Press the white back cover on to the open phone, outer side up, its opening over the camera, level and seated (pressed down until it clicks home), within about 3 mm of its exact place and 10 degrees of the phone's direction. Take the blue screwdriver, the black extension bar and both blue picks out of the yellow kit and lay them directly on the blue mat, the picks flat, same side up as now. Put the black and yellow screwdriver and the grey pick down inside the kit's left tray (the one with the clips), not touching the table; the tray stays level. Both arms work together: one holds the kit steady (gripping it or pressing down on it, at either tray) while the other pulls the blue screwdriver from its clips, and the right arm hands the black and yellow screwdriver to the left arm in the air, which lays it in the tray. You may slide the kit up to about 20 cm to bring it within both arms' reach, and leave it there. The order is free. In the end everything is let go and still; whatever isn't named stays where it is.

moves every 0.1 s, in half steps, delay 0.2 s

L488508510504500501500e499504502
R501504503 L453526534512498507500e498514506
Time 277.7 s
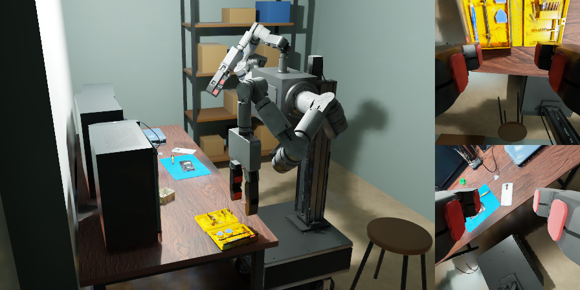C520 R492630826446582482522535591106e547589892 L527686588501600501464499593106e568623565

R501504503 L418544555520494510500e498526510
R501504503 L400552557521494512500e495530513
R499504502 L406548542519494513500e500528511
L436534523512496509500e500520506
L472514507e499508504
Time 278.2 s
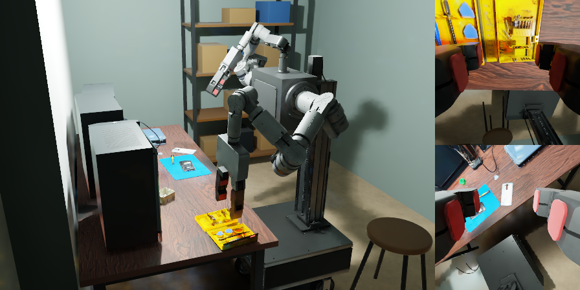C520 R492630826446582482522535591106e547589892 L510696599493598516460482590106e568628566

L494502498
hold
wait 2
L498500499
L500502500
L503504499
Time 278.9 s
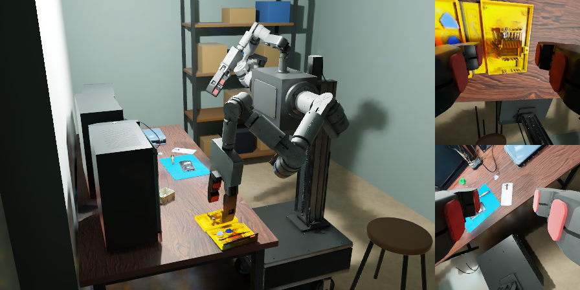C520 R492630826446582482522535591106e547589892 L504699601491598520459478589106e568631567

L503506499
hold
L499502502
L499504502
L502506501
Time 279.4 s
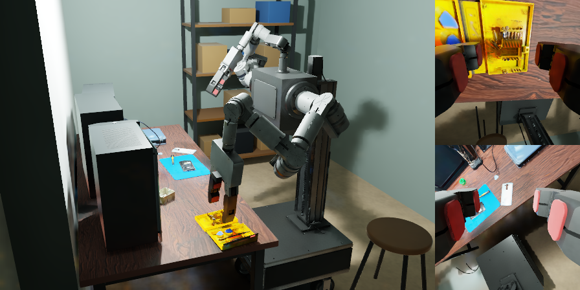C520 R492630826446582482522535591106e547589892 L504700601491598520460478589106e568631567

L502504501
L500502500
L500504500
L500506500
L500506500
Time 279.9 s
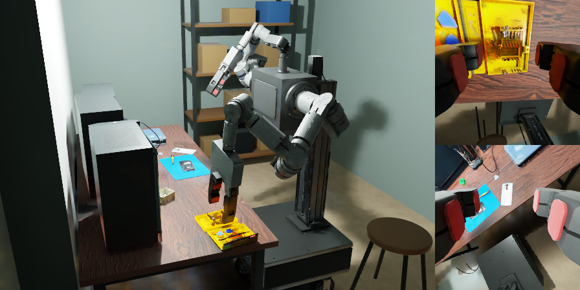C520 R492630826446582482522535591106e547589892 L505701602491598520460478589106e568632567

L500504500
L500504500
L499506502
L499504502
L500504500
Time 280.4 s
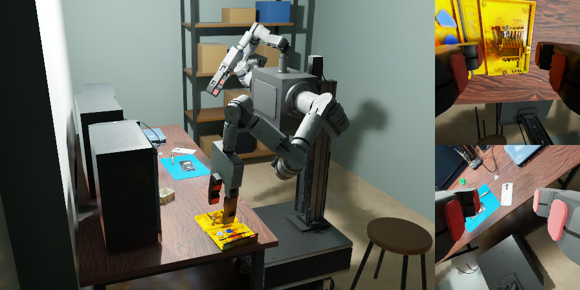C520 R492630826446582482522535591106e547589892 L505702602490598520460478589106e569633567

L500504500
L500504500
L500506500
L500506500
L498504499
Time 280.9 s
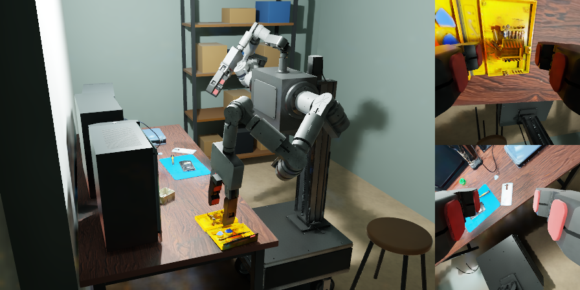C520 R492630826446582482522535591106e547589892 L505703602490598520460478589106e569633567

L498504499
L500504500
L499506502
L499506502
L500504500
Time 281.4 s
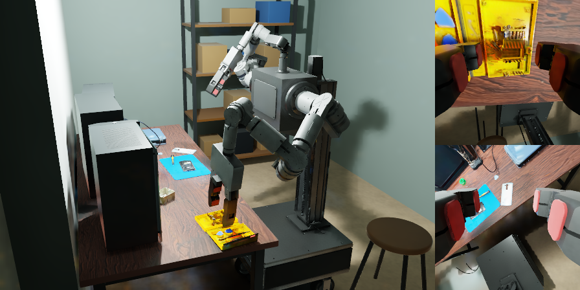C520 R492630826446582482522535591106e547589892 L505704602490598520460478589106e570634567

L500504500
L500506500
L500504500
L500504500
hold
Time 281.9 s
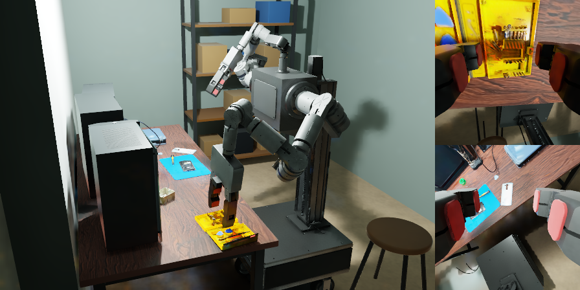C520 R492630826446582482522535591106e547589892 L505705602490598520460478589106e570635568

L500504500
hold
L499504502
L499504502
L500500500
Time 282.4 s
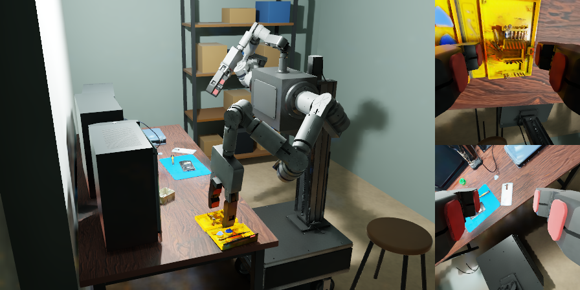C520 R492630826446582482522535591106e547589892 L505706602490598520460478589106e570635568

hold
L499500502
L502498501
L502496501
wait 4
L496498505
L492496510
L487496517
L483498522500496500500
L488500515
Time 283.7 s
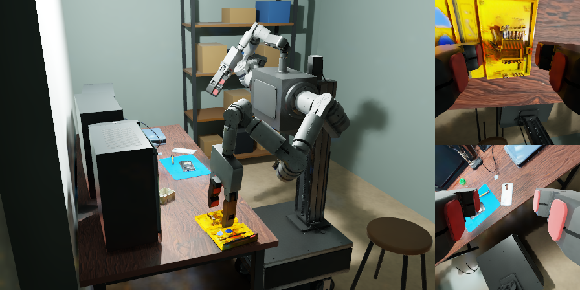C520 R492630826446582482522535591106e547589892 L504705603490598520460478589106e569635568

L490500515500496500500
L487500519500494500500
L483500522500494500500
L484500520500494500500
L484500520500494500500
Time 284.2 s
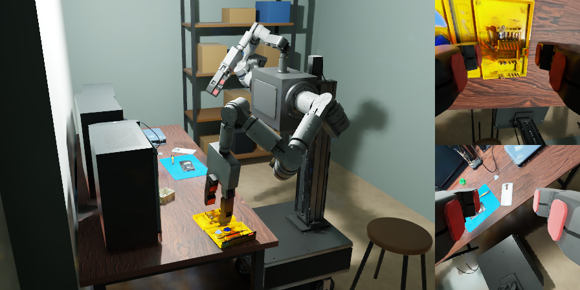C520 R492630826446582482522535591106e547589892 L501705607490598519457478587106e566635571

L483500522500494500500
L483500522500494500500
L500500500500500500500
L500500500500500500500
L500504506
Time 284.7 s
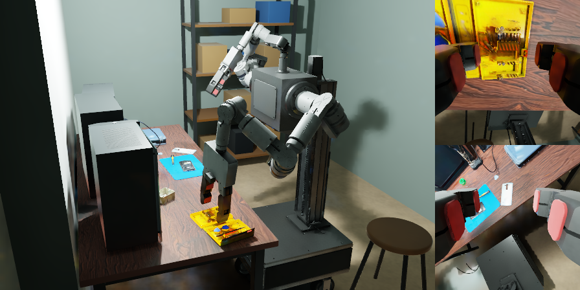C520 R492630826446582482522535591106e547589892 L497705611489598518452478585106e562635574

L498502506
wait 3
L503496497
L505494491
L506476489
L505460491
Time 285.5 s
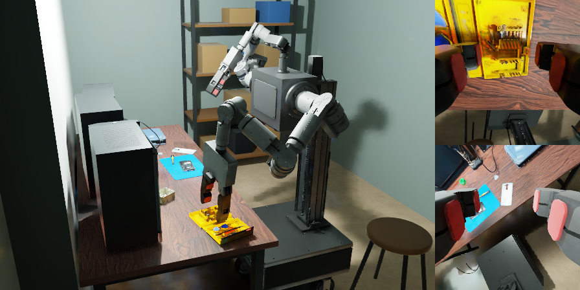C520 R492630826446582482522535591106e547589892 L497705612489598519452479585106e562634574

L505452493
L502448494
L501468498
L500492500
hold
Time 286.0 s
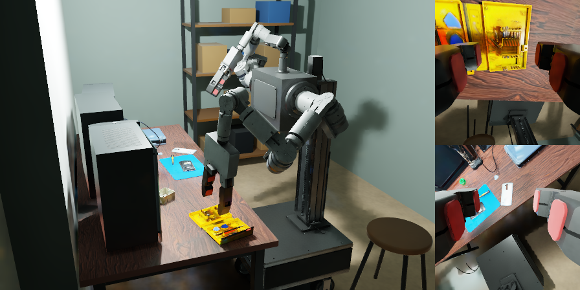C520 R492630826446582482522535591106e547589892 L498695609489598518452479585106e561629572

hold
L502498494e503502499
L508496479502500501500e510510495
L518496458506500502500e520520492
L530498441506502502500e528526489
L541500430508502501500e532528488
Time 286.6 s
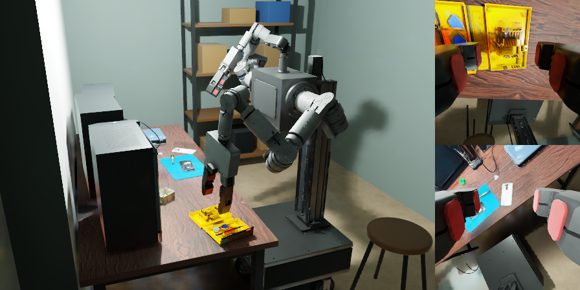C520 R492630826446582482522535591106e547589892 L499693608489597519452478585106e561629572

L553504426508500501500e536532490
L564506426508500501500e540534491
L571508430510500502500e540532491
L569510440510500502500e538530495
L564510453508500501500e531524497
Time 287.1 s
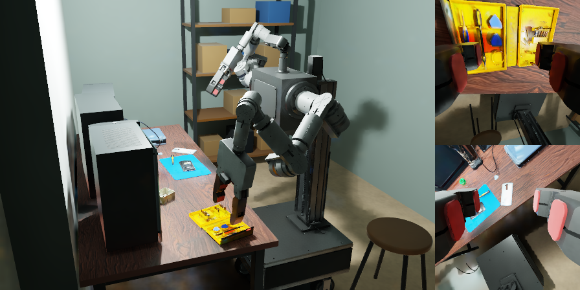C520 R492630826446582482522535591106e547589892 L513694588487595527454470583106e571637569

L552510468506500502500e527520497
L532506482e517512500
L513502494e504504500
hold
hold
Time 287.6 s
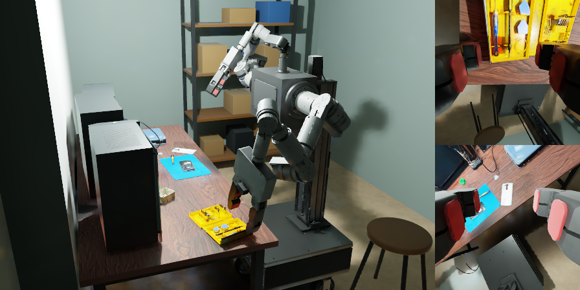C520 R492630826446582482522535591106e547589892 L526696579486594532454465582106e578643568

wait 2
L497510503
L494518504500502500500
L495518509e525502486
L493518512e533498480
L493514514
L493508514
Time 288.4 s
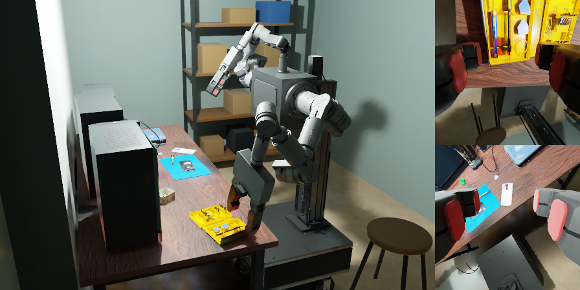C520 R492630826446582482522535591106e547589892 L524699580486594532455465582106e580644567

L494504511e519490484
L495500509e526482476
L498500512500498500500
L497500518500496500500
L496500522501494498500
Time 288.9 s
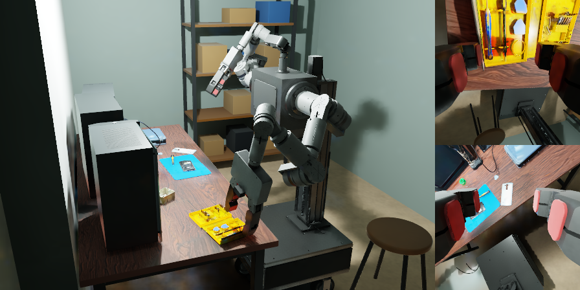C520 R492630826446582482522535591106e547589892 L523700583486594532455465582106e585642564

L495500524e516492487
L497500514e524486481
L498500512502496501500
L496502516
L496502516501496498500
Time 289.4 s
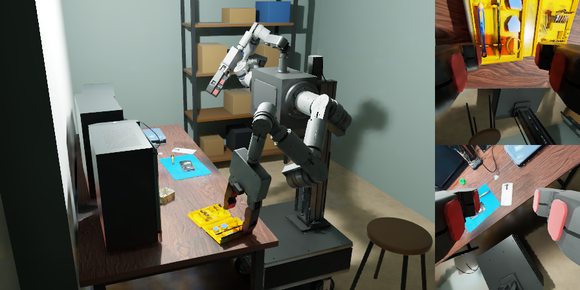C520 R492630826446582482522535591106e547589892 L522700587485594532452465580106e587642563

L496502516e505492493
L496500516500498500500e510490491
L497500514500498500500
L498500510
L498500510501498498500
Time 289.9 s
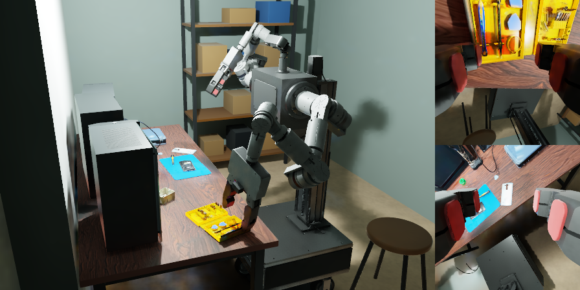C520 R492630826446582482522535591106e547589892 L521700591485593532450465579106e588642562

L497500509501496498500
L497500509
L497500507e508496495
L497500507e509496493
L500500506502498501500
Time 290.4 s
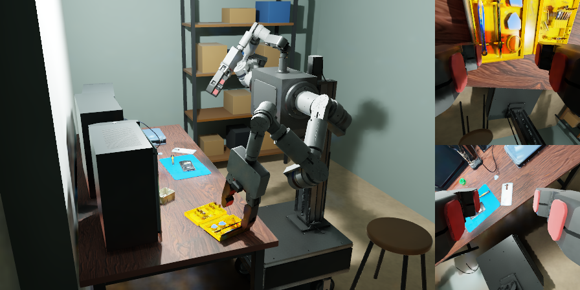C520 R492630826446582482522535591106e547589892 L520700593485594532447465578106e587642563

L499500504
L500502504
L498500506
L498500506
L499500504500498500500
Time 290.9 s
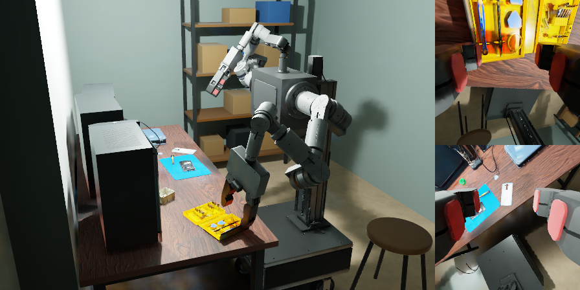C520 R492630826446582482522535591106e547589892 L520701595484593532447464577106e588641562

L499500504
L498500506
L498500506
L499500504500498500500
L499500504
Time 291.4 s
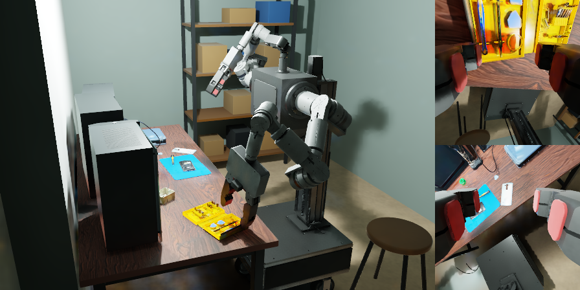C520 R492630826446582482522535591106e547589892 L520701596484593532446465577106e588642562

L498500506
L498500506
hold
hold
hold
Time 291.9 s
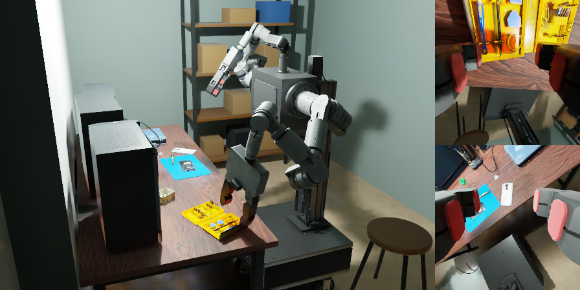C520 R492630826446582482522535591106e547589892 L519701597484593532446465576106e587642563

hold
L505496493
L511492487
L508496495
L507484492
L511468487
L509456488
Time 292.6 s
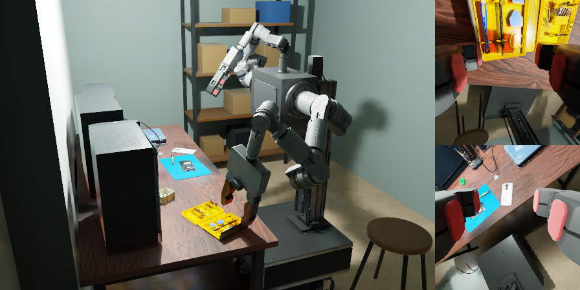C520 R492630826446582482522535591106e547589892 L521699596484593532445464576106e588641562

L505454491
L501474496e501470485
L500492500e506484489
hold
hold
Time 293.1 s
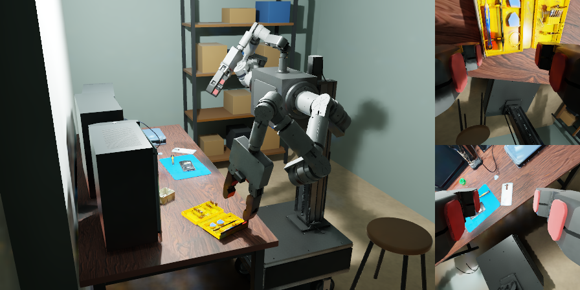C520 R492630826446582482522535591106e547589892 L522691594484593532446464576106e588635559

hold
L499500497e498498499
L498498495e497500501
L492496493501502503500e497502501
L487496489500506506500e499502502
L485494484499508508500e499504502
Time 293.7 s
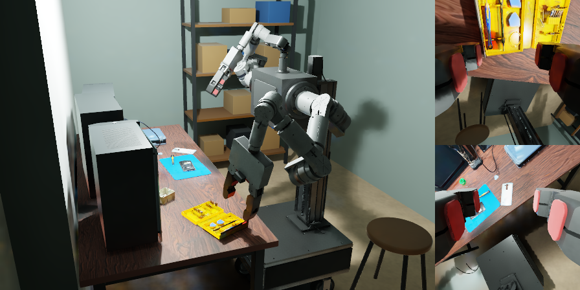C520 R492630826446582482522535591106e547589892 L522691593484593533446464576106e588635559

L484492481501508509500e499506504
L481492478500508511500e499506504
L479492475500510513500e500508504
L478492473501512513500e498508506
L479492471501512515500e498508506
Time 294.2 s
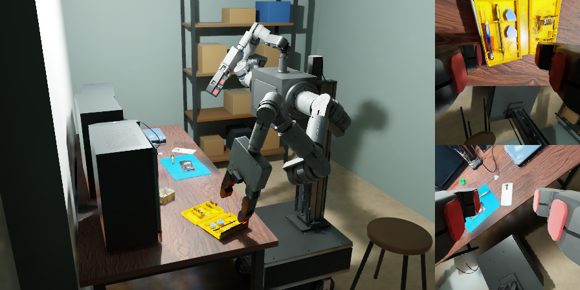C520 R492630826446582482522535591106e547589892 L518689589479592534453460579106e588636560

L481492470501512515500e498510506
L481494470500514517500e495508507
L481496470500516517500e495510507
L484496468499516519500e495508509
L488498470499518519500e495510509
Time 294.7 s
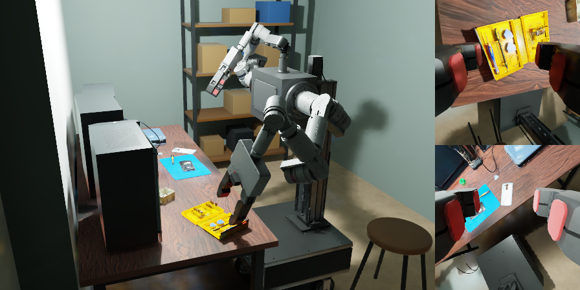C520 R492630826446582482522535591106e547589892 L512687580469587538472454584106e587638561

L487498472499518519500e495508509
L493504474499518519500e494512511
L494504476499518521500e496512511
L496508482499518521500e496512511
L497510484501520522500e493512512
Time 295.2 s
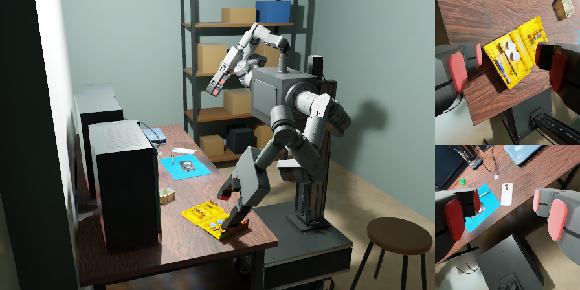C520 R492630826446582482522535591106e547589892 L509686573461582542492451587106e586641564

L500512489501520522500e493512512
L501514496500520523500e495514513
L502514501500520523500e494514515
L500514504500518523500e493512514
L503516510499518525500e493514514
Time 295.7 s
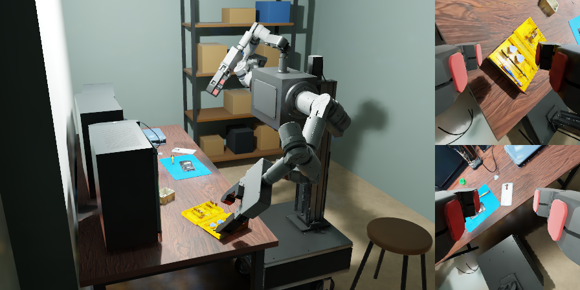C520 R492630826446582482522535591106e547589892 L508689570453573550519454586106e584644567

L503516516501520526500e493512514
L503516520501520526500e493510512
L502516524499518525500e493512512
L501512526499518525500e493510512
L502512529499516525500e493508512
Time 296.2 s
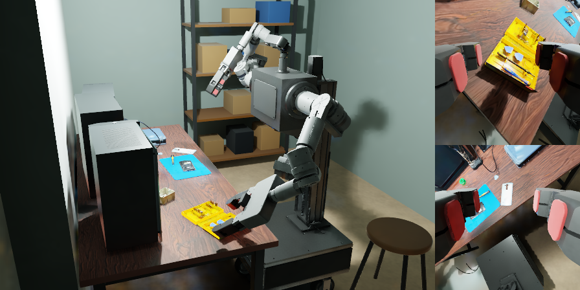C520 R492630826446582482522535591106e547589892 L509693573446560559547463580106e582648571

L500510530499516525500e493510512
L501508532502516524500e494506511
L499504532500514523500e491506512
L498502533500512523500e493510514
L499502532501510522500e493508512
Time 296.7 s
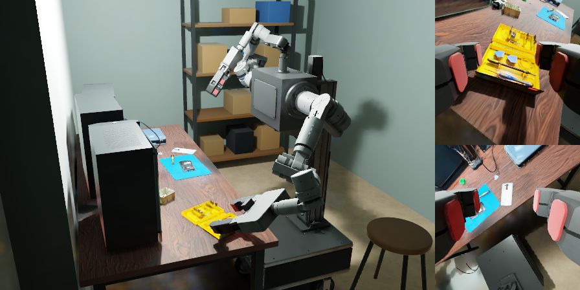C520 R492630826446582482522535591106e547589892 L509696581443547567565476572106e581650574

L498502529501510520500e494506511
L498500527499508519500e495506509
L500498523498506516500e494508511
L499500521500506513500e495504507
L498500516500504511500e497502503
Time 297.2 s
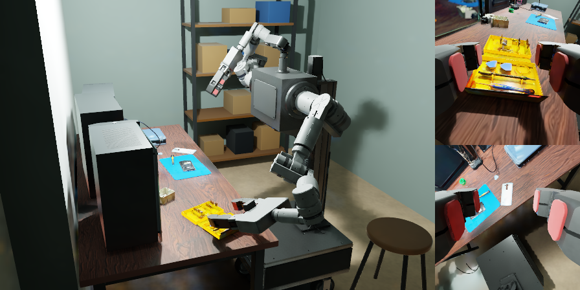C520 R492630826446582482522535591106e547589892 L508696589441537572575490566106e579652577

L498498512499504508500e499502502
L500500506e500500500
Le500500500
hold
hold
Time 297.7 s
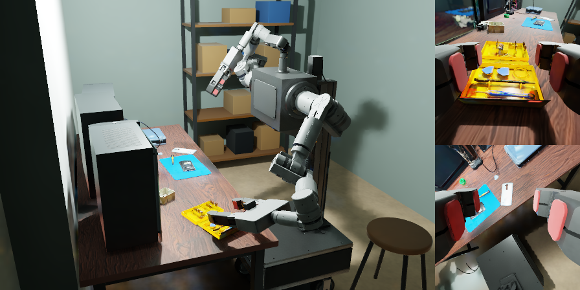C520 R492630826446582482522535591106e547589892 L508696592441533574577496563106e578653578

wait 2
L501500503
L501500503
L500502504
L502502505
L504500506
L504500506e511514504
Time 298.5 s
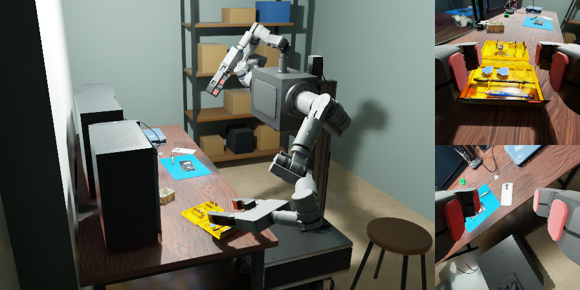C520 R492630826446582482522535591106e547589892 L508696592441533574578496563106e578653578

L502502505e514514503
L502502505
L503500503
L502500505
L502502505
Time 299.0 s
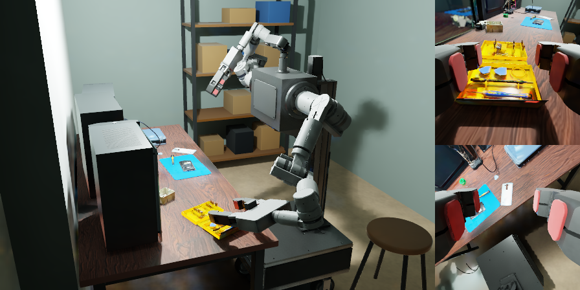C520 R492630826446582482522535591106e547589892 L509696593441533574578497563106e580655579

L502502505e514512503
L502502505e516514502
L502500505
L502500505
L502502505
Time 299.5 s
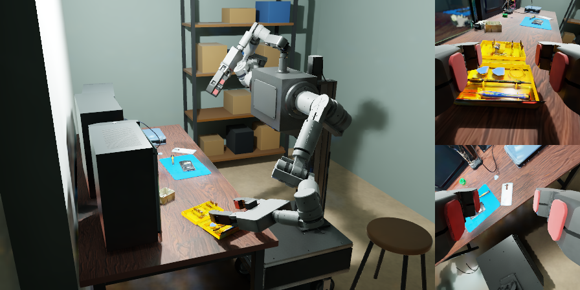C520 R492630826446582482522535591106e547589892 L510696595441533574578497563106e582657580

L502502505
L503500503e516512502
L503502503e521514501
L504502506
L502500505
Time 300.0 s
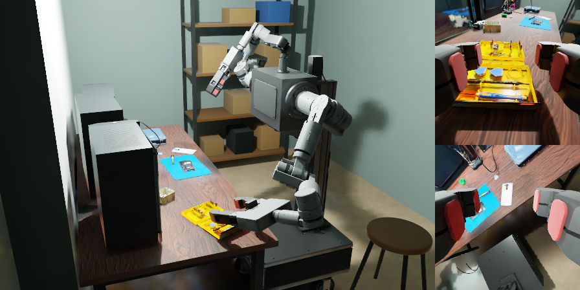C520 R492630826446582482522535591106e547589892 L510697596442532574578497563106e583659581

L502500505
L502502505
L502502505e521512501
L502502505e524512498
L502500507
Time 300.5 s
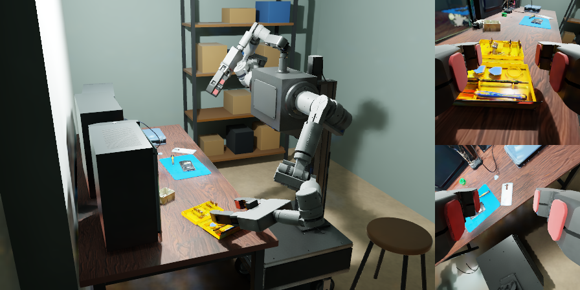C520 R492630826446582482522535591106e547589892 L510697597441533574578497563106e584661582

L505500504
L504500506
L500502504
L499504502e524506494
L500506500e528506493
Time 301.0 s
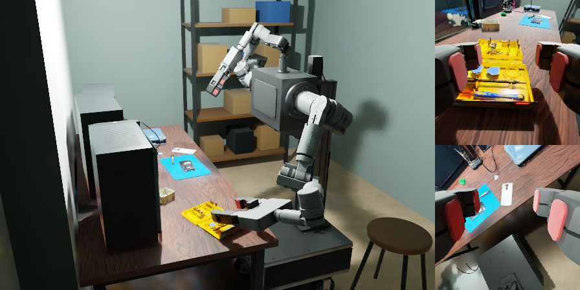C520 R492630826446582482522535591106e547589892 L511698597441533574578497563106e588663583

L501504503
L502504501
L502504501
L500504500
L500504500e517502494
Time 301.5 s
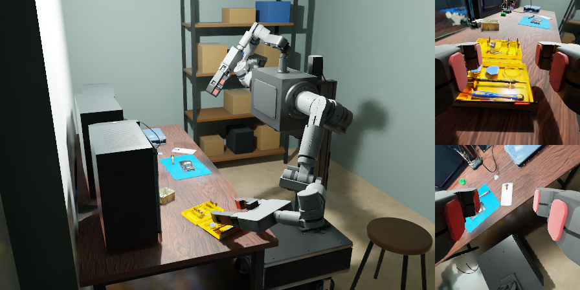C520 R492630826446582482522535591106e547589892 L511699598441532574578496563106e591664582

L500504500e519504494
L501504503
L501504503
L502504501
L500504500
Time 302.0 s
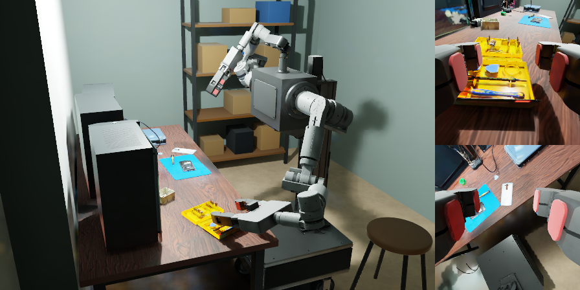C520 R492630826446582482522535591106e547589892 L511700598441532574578496563106e593664582

L499506502
L500506500e515500495
L500504500e515500493
L500502500
L502504501
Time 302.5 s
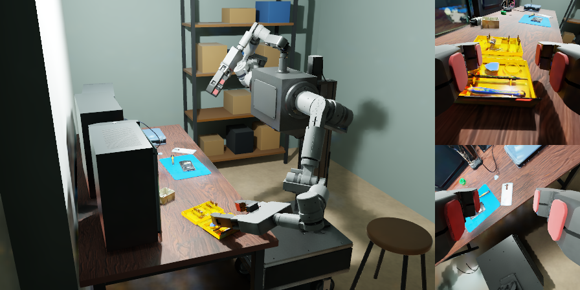C520 R492630826446582482522535591106e547589892 L511701598441532574578496563106e595665581

L502504501
L499504502
L499504502
L502504501
L502504501
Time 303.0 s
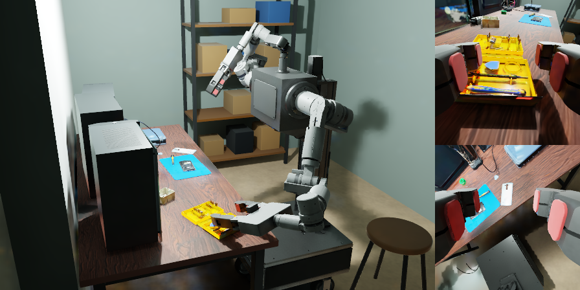C520 R492630826446582482522535591106e547589892 L511702598441532574578496563106e596665581

L500504500
L500504500
L499504502
L499504502
Le510500495
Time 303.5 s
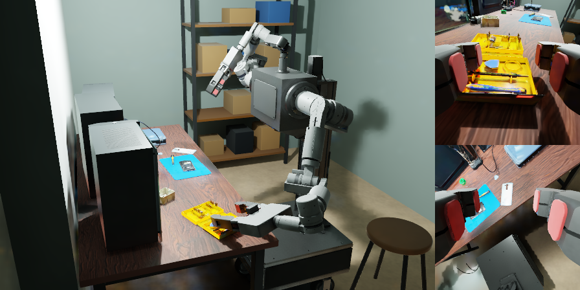C520 R492630826446582482522535591106e547589892 L511703598441532574578496563106e596665581

L502504501e510498495
L500500500
hold
hold
hold
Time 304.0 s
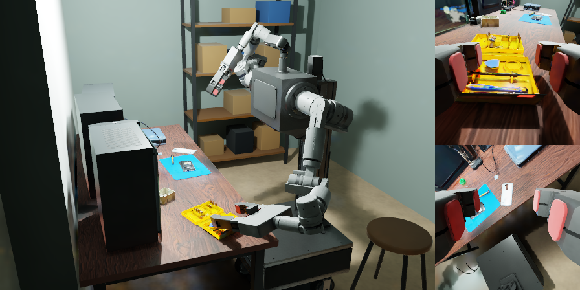C520 R492630826446582482522535591106e547589892 L511703598441532574578497563106e597665581

L503502503
L506502507
L505502508
L505502508
L507500509
L507500509
L507500509
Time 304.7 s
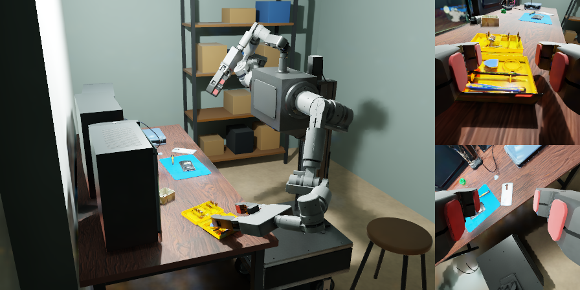C520 R492630826446582482522535591106e547589892 L512704599441533574578498563106e598666582

L507500509
L504502506
hold
L500498500
L500494500
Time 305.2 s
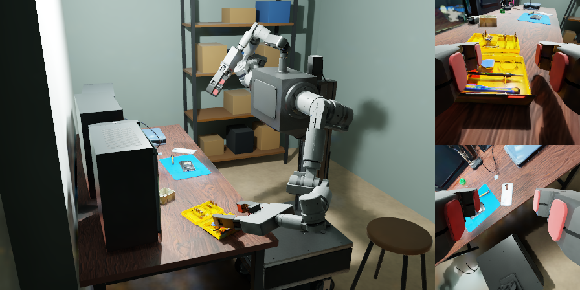C520 R492630826446582482522535591106e547589892 L513704600441533574578498563106e599668584

L502488501
L502484501
L494486498e507496492
L489490494e507492488
L490492492
